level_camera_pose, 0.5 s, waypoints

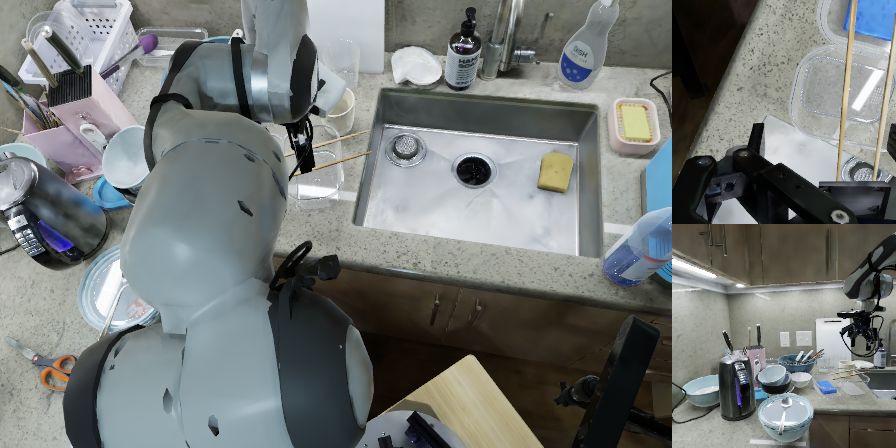R -147 727 505, -7 100 -3, -27 0 96, 88. Camera 964, -10 89 43, 99 11 0
R463682376493600497473500596088

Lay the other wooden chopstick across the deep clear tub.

R463682376493600498473500596088
